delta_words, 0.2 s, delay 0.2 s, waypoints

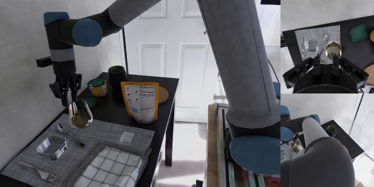R -286 386 585, -6 99 -15, 40 16 90, 38. Camera 536, -3 54 84, 100 6 0

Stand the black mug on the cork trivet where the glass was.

R up 4 tipaway 0 open 1
